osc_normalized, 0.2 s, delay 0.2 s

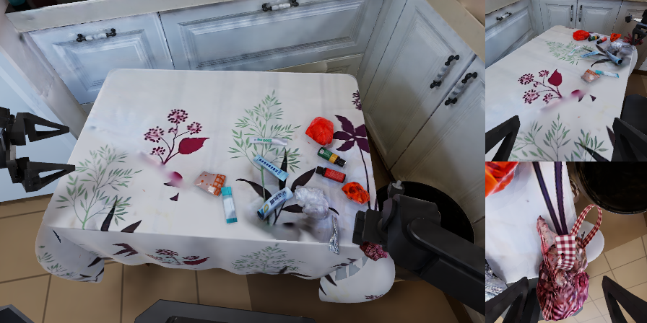R 426 -317 25, 0 -1 -100, -20 -98 1, 80. L 502 333 195, 46 -79 -42, -87 -50 0, 99. Base. Camera 209 -77 677, 52 9 -85, 12 -99 -4

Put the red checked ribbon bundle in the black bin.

[0.001, 0.002, -0.022, 0.000, 0.000, 0.000, -0.61, 0.000, 0.000, 0.000, 0.000, 0.000, 0.000, -0.99, 0.000, 0.000, 0.000]
